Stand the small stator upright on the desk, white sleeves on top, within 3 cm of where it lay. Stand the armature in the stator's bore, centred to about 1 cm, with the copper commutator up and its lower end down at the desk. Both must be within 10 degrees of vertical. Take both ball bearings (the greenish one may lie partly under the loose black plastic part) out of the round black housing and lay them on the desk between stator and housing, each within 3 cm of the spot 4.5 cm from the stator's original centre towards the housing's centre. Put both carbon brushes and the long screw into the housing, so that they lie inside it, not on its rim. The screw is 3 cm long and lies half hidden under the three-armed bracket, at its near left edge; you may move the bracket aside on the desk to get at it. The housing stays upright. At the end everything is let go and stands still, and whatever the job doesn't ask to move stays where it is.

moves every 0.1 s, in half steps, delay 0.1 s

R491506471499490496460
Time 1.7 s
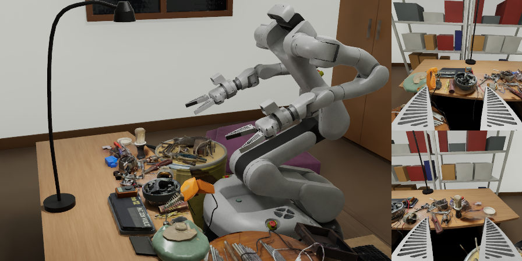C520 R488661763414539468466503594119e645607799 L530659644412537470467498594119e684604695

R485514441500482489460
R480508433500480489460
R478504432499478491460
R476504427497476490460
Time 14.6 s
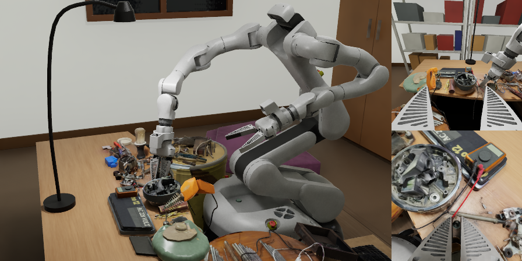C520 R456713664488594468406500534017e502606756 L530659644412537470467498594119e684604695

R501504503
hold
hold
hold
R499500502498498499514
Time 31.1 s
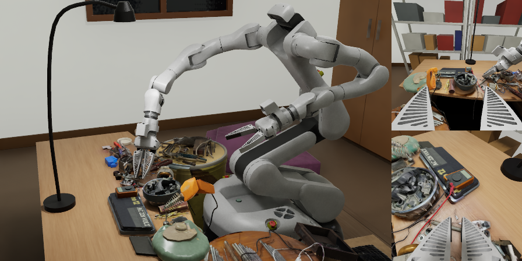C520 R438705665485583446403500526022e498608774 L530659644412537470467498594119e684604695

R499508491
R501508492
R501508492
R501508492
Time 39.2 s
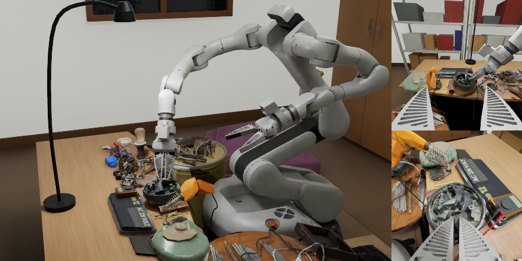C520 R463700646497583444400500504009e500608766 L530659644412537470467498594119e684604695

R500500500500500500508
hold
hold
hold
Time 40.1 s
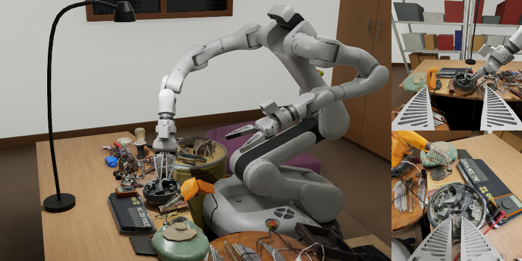C520 R463699647497583444400500505017e499608767 L530659644412537470467498594119e684604695

R480458525497524503500
R475468533497532503500
R483492541497534501500
R486506539497536501500
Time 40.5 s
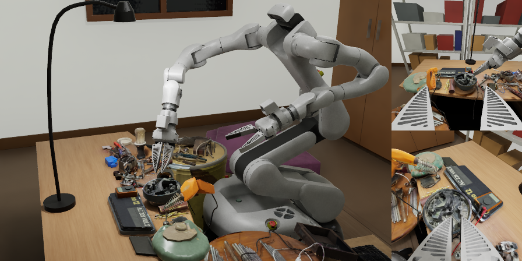C520 R458690651484581443403498524017e499609774 L530659644412537470467498594119e684604695

R490514539497536501500e526556527
R491514537497536501500e530558522
R496520539498534499500
R492514533496534501500
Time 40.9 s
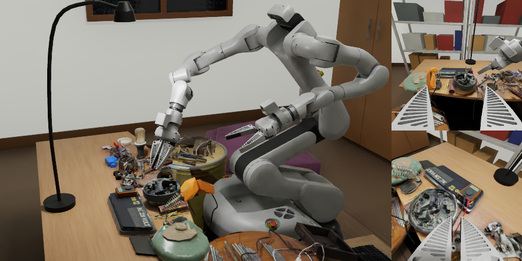C520 R454690658467578448413496549017e503618779 L530659644412537470467498594119e684604695

R490510533496536501500
R493512531496536501500
R491512531495536502500
R493514530494536500500
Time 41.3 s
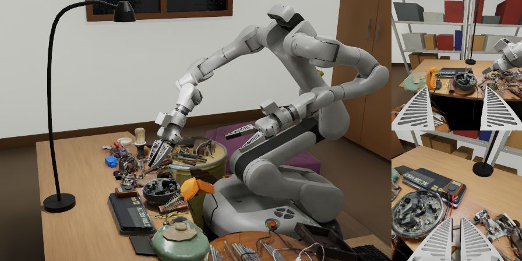C520 R449691665452576456429495570017e508625781 L530659644412537470467498594119e684604695

R495518530494536500500
R493520531496536501500e403354509
R467498537495540507500
R426472552494550515500e394290435
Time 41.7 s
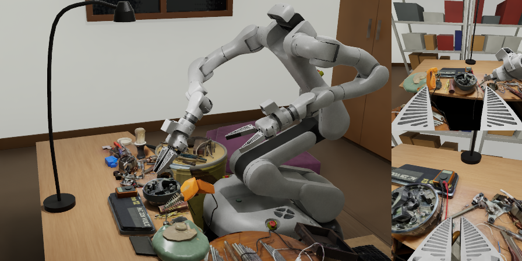C520 R456700669447577464443500582017e506622782 L530659644412537470467498594119e684604695

R404470571494560517500e429320414
R396468575495562519500e462364405
R408476554495548519500e487426425
R443482511493524514500
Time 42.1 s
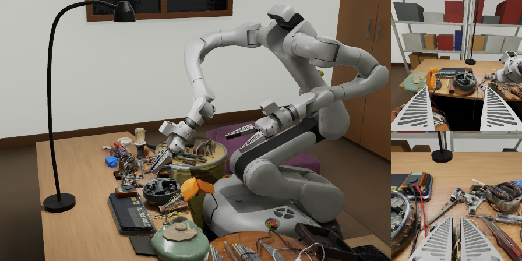C520 R447702680435574482472499596017e495599771 L530659644412537470467498594119e684604695

R478510507496512505500
R489524513500506500500
R493526512e502488482
R495522509e500480477
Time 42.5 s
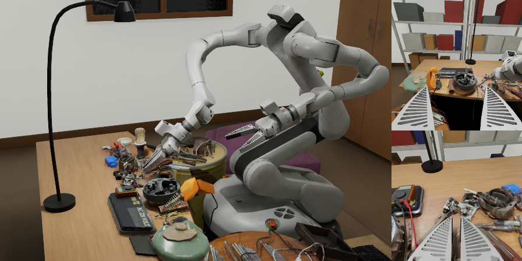C520 R441704682431571486480500598017e496598766 L530659644412537470467498594119e684604695

R488498491
R490502498
R493508506
R495512507e501482479
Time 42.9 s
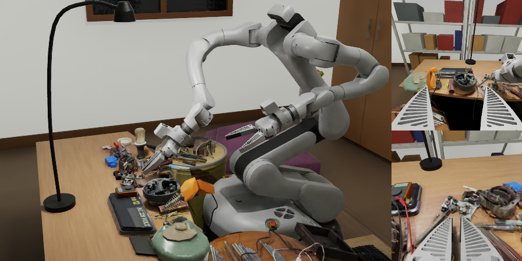C520 R440706682430570486480500598017e496596763 L530659644412537470467498594119e684604695

R495514507e501478475
R490492492
R492494497
R495498502
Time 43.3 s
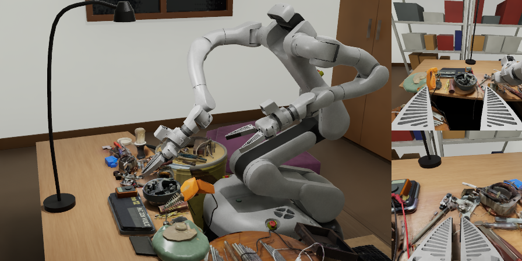C520 R440708682431571486480500598017e497595760 L530659644412537470467498594119e684604695

R494498504
R496498505
R496498505
R497498503
hold
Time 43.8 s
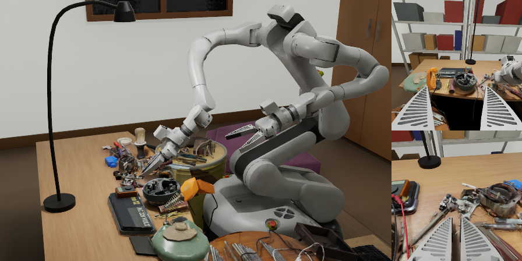C520 R440708682431571486480500598017e497594760 L530659644412537470467498594119e684604695

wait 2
R496500501
R492502499
R494502500
Re502494490
R503504499e502494490
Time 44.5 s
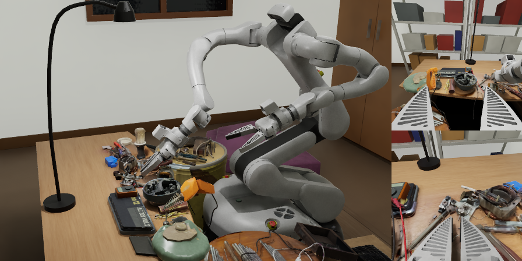C520 R438707683430570486481500598017e497594760 L530659644412537470467498594119e684604695

R501496492
R499498496
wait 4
R499502497500500500492
R496506499500500500492
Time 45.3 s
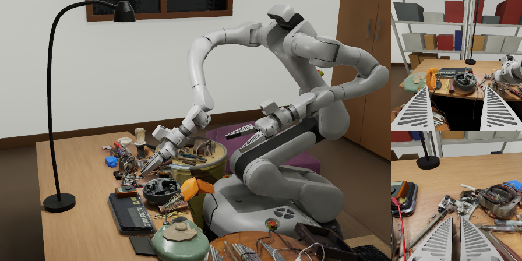C520 R438708683430570486481500598014e497594759 L530659644412537470467498594119e684604695

R497510501
R497512501
R497514503e504498489
R497512503e504496489
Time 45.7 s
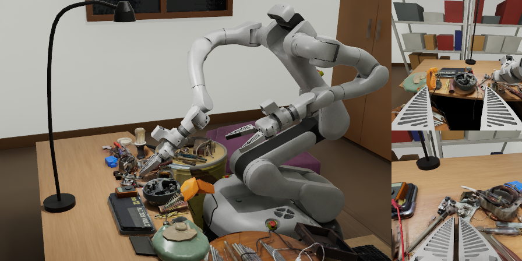C520 R437709683430571486481500598007e497594759 L530659644412537470467498594119e684604695

R492504499
R490506503
R495510507
R500514506
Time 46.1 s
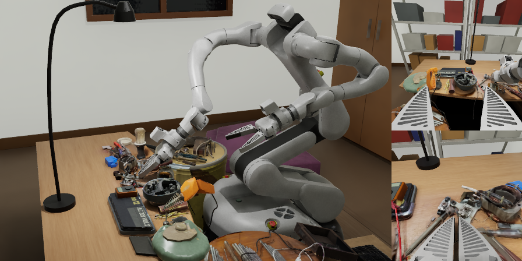C520 R435710682430570486480501598007e498594758 L530659644412537470467498594119e684604695

R498516506
R497516508
R497516508
R495514509
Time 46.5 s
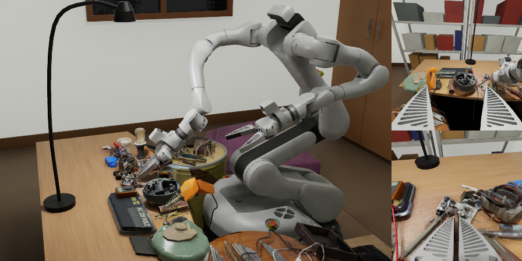C520 R434711682430570486480500598007e498595758 L530659644412537470467498594119e684604695

R493512508
R493510508
R492508510
R494508511
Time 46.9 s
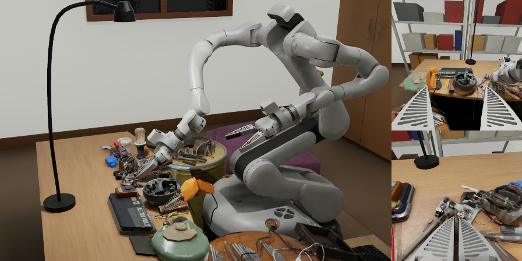C520 R433712682430570486480500598007e498596758 L530659644412537470467498594119e684604695

R497510509
R499512508
R501512509
R505512508
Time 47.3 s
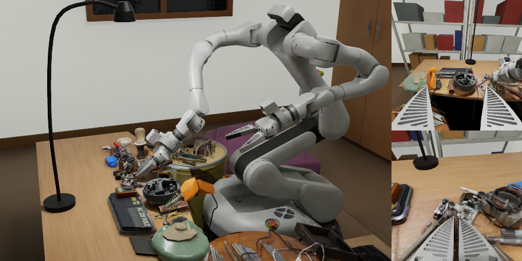C520 R431712682430570486481501598007e498597758 L530659644412537470467498594119e684604695

R500500500500500500500
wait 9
R506500502
R510496502501500498500
R511496504
R509494505
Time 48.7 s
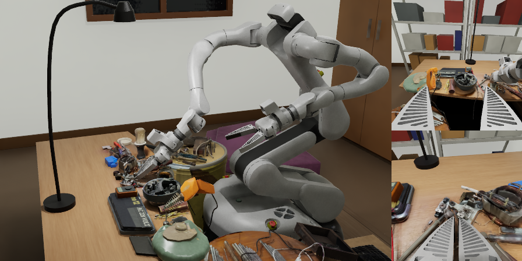C520 R433712682430570485480501598007e498596758 L530659644412537470467498594119e684604695

R507494505
R505494504
R507494505
R507494505
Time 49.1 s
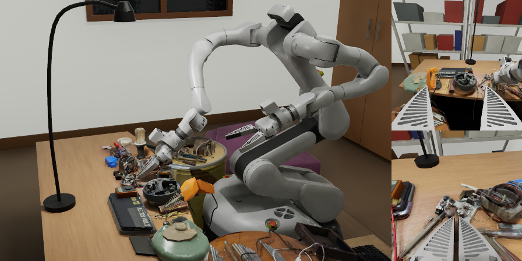C520 R434712682431571485480501598007e498595758 L530659644412537470467498594119e684604695

R502494505
R499496504
R497496503
R495498502
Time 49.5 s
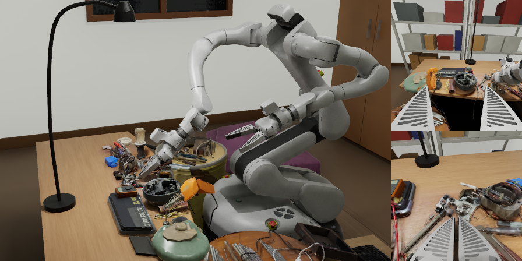C520 R436711683431571485480501598007e497594758 L530659644412537470467498594119e684604695

R495498502
R497498503
hold
hold
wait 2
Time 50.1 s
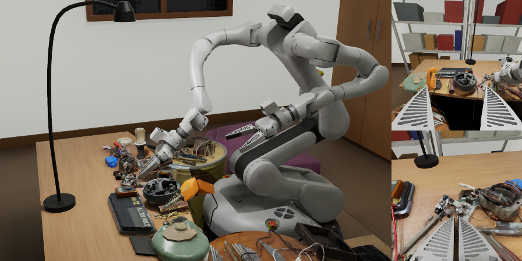C520 R435711683431571486481501598007e497594758 L530659644412537470467498594119e684604695

R498500499
R499502497
R499504497
R501508498
R503510499
R501510496
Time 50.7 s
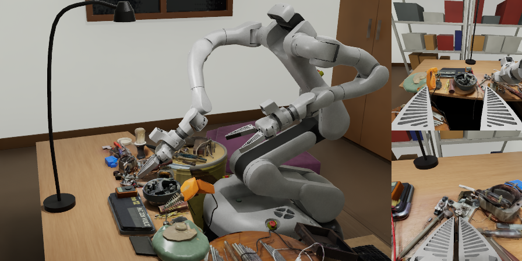C520 R434711683430570486481501598007e498595758 L530659644412537470467498594119e684604695

R501508496
R503508499
R503508499
R501510498
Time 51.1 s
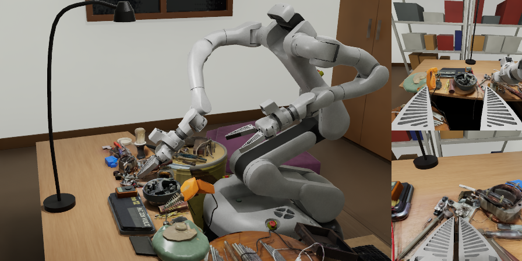C520 R434712683430570486481501598007e498595758 L530659644412537470467498594119e684604695

R500510500
R503508499
R503508499
R500510500
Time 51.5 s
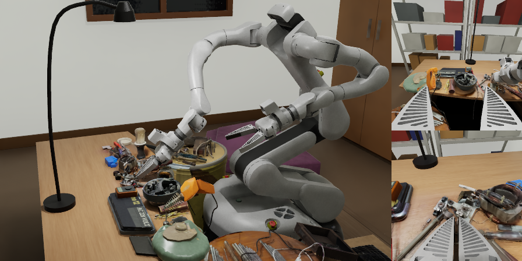C520 R433712683430570486481501598007e498596758 L530659644412537470467498594119e684604695

R500510500
R500500500
R500500500500500500500
hold
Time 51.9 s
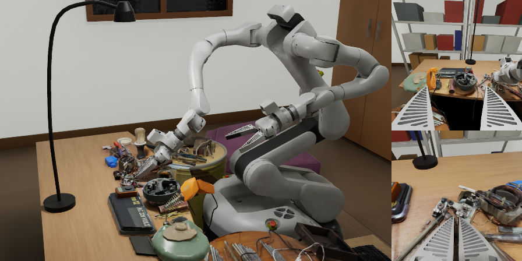C520 R432712683430570486481501598007e498596758 L530659644412537470467498594119e684604695

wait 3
R504504499
R507504498
R507504498501500498500
R507504498
R500500500
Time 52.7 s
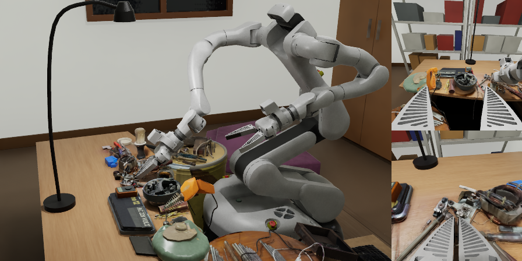C520 R432712683430570486481501598007e498596758 L530659644412537470467498594119e684604695

hold
R502498501
hold
hold
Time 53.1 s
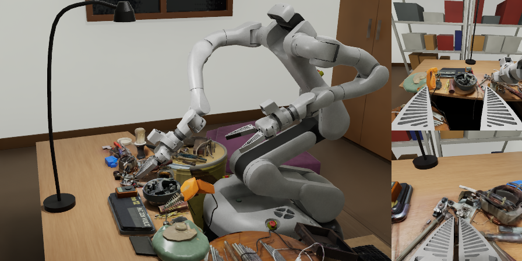C520 R432712683430570486481501598007e498596758 L530659644412537470467498594119e684604695

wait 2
R505496498
R507494498
R509496499
R507498498
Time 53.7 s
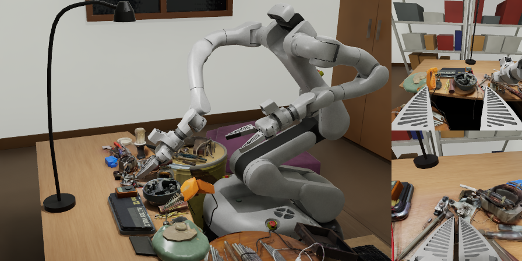C520 R434712683430570486480500598007e498596758 L530659644412537470467498594119e684604695

R507500498
R507502498
R504504499
R503506499
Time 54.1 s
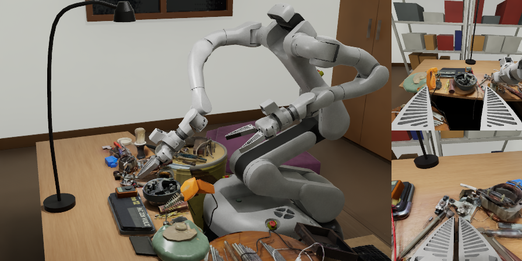C520 R435712683430570486481501598007e498596758 L530659644412537470467498594119e684604695

R502506501
R502506501
R502506501
R500506500
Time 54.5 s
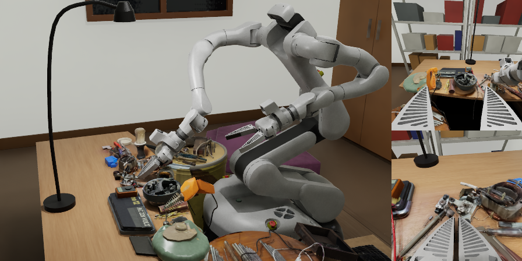C520 R435713683430570486481501598007e498596758 L530659644412537470467498594119e684604695

R500504500
R500506500
R500506500
R500506500
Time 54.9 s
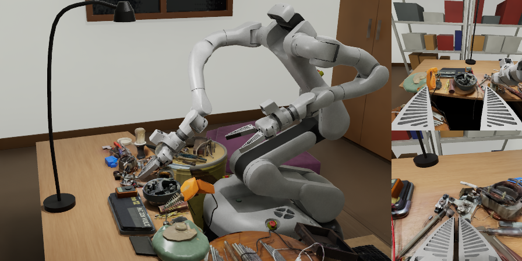C520 R435713683430570486481501598007e498597758 L530659644412537470467498594119e684604695

R500504500
hold
hold
hold
hold
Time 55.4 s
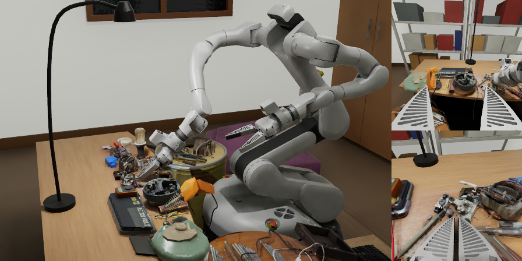C520 R435714683430570486481501598007e498597758 L530659644412537470467498594119e684604695

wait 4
R497498501
hold
R497498503
R500500500
hold
hold
hold
R497500501
R497498503
R497498503
R497498503
R500500500
hold
hold
hold
R497498501
R497496501
R497496501
R495496502
R493496502
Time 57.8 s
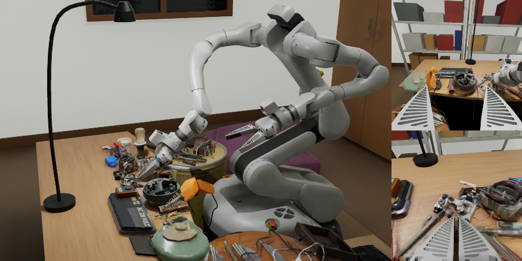C520 R434714683430570486481501598007e498597758 L530659644412537470467498594119e684604695

R494496500
R494496500
R493496502
R491496501
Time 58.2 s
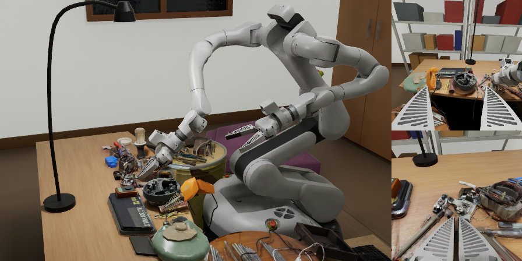C520 R434714683430571486481501598007e498597758 L530659644412537470467498594119e684604695

R491496501
R491496501
R493496502
R493496502
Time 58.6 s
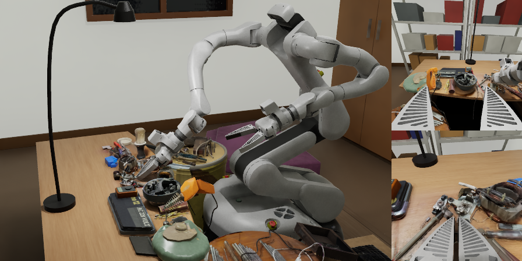C520 R433714683430570486481501598007e498597759 L530659644412537470467498594119e684604695

R491496501
R494496500
R496496501
R496496501
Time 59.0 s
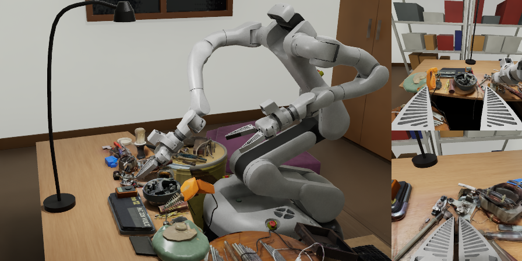C520 R433713683430570486481501598007e498597759 L530659644412537470467498594119e684604695

R496498501
hold
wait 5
R500502500
R500504500
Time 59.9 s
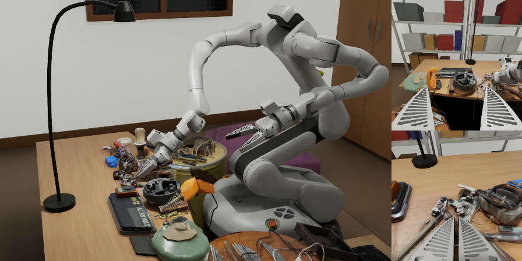C520 R432713683430570486481501598007e498597759 L530659644412537470467498594119e684604695

R502504501
R504506499
R504508499
R504508499
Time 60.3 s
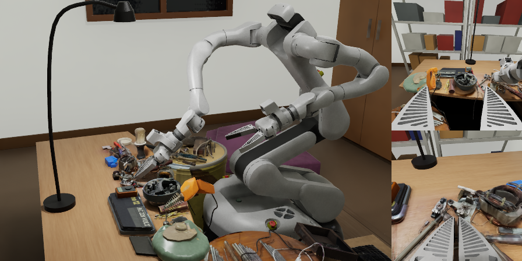C520 R431713683430570486481501598007e498597759 L530659644412537470467498594119e684604695

R504506501
R504506501
R504506501
R502506501
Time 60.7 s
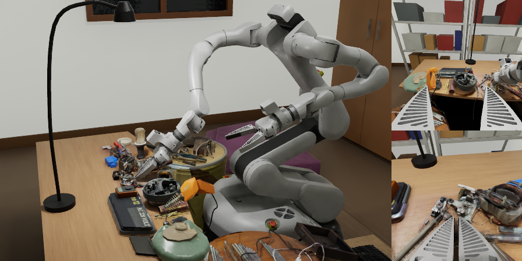C520 R432714683430570486481501598007e498597759 L530659644412537470467498594119e684604695

R500500500
R500500500
hold
R500498500
R502496501
hold
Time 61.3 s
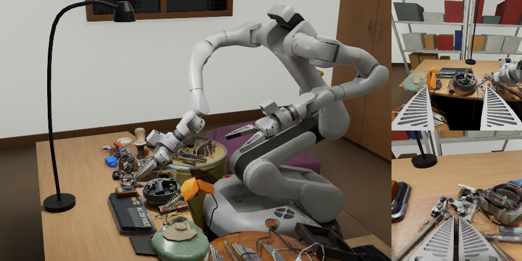C520 R432714683430570486481501598007e498597759 L530659644412537470467498594119e684604695

hold
hold
hold
R497500501
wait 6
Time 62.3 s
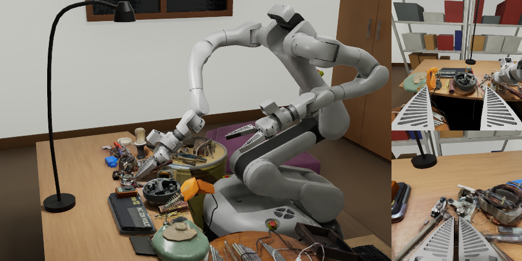C520 R432713684430570486481501598007e498597759 L530659644412537470467498594119e684604695

R500502500
R500502500
R502502501
hold
hold
R502502501
R502504501
R500502500
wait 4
R500500500502500501495
R501500498502500501495
hold
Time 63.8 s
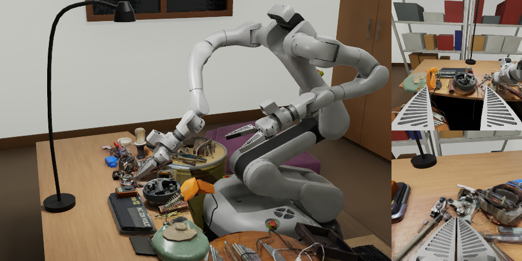C520 R431714684430570486481501598000e498597759 L530659644412537470467498594119e684604695

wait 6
R502500501
R504498501
R508496501
R511496500
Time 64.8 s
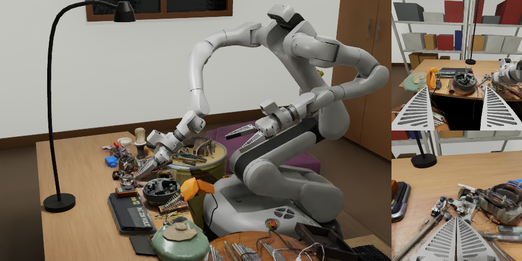C520 R432714684430570487481500598000e498597758 L530659644412537470467498594119e684604695

R509496499
R509496499
R509496499
R510496497
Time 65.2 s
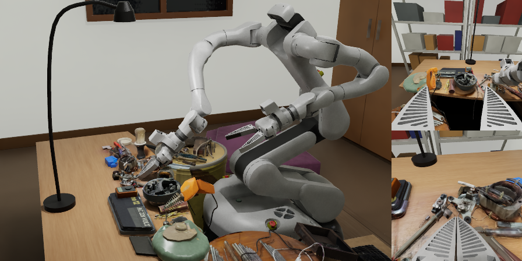C520 R434714684430570487481500598000e498597758 L530659644412537470467498594119e684604695

R505496498
R501496498
R501496498
R499496497
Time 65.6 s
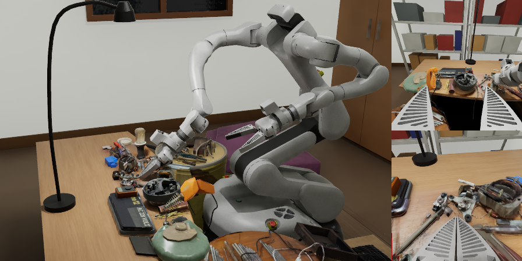C520 R436714684430571487481500598000e498597758 L530659644412537470467498594119e684604695

R499496497
R499496497
R499496497
R496496499
R496496499
R498498499
hold
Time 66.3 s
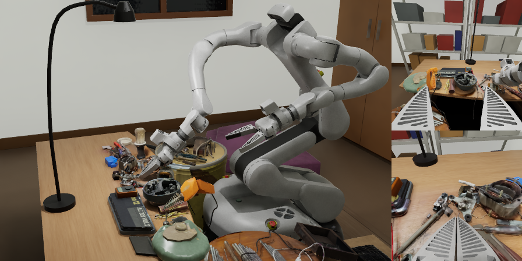C520 R436713684430570487481500598000e498596758 L530659644412537470467498594119e684604695

hold
R500500500498500499509
R500500500498500499509
R498496499500500500508
R499494497
R499494497
